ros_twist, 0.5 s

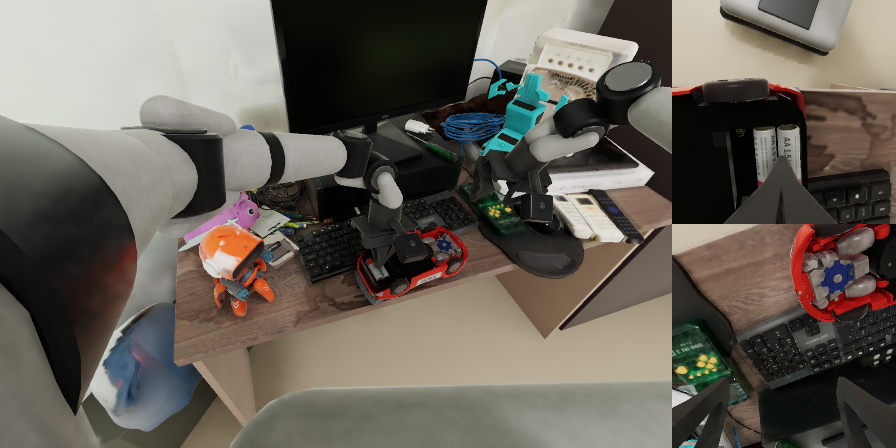R 544 -240 159, 20 18 -96, -1 98 18, 69. L 458 -19 73, -28 7 -96, -32 93 16, 0. Base. Camera 63 61 586, 70 0 -71, -2 -100 -1

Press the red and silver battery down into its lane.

right_twist: {linear: {x: 0.000, y: 0.000, z: 0.000}, angular: {x: 0.00, y: 0.00, z: 0.00}}
right_gripper: {position: 0.070}
left_twist: {linear: {x: -0.004, y: -0.013, z: 0.033}, angular: {x: 0.00, y: 0.01, z: -0.03}}
left_gripper: {position: 0.000}
cmd_vel: {linear: {x: 0.000, y: 0.000}, angular: {z: 0.000}}
